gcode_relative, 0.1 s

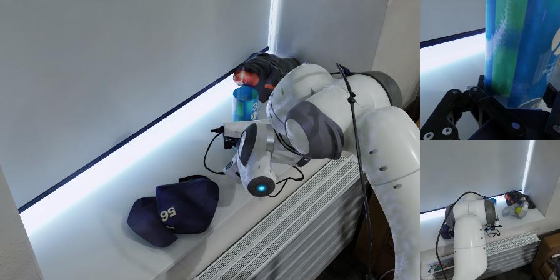R 769 -151 69, 84 -47 -26, -48 -88 1, 75. Camera -168 588 1081, 63 -41 -66, -55 -84 0

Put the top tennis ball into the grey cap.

G91 G1 X0.1 Y-0.1 Z-1.1 A0.0 B0.0 C0.0 S34.9
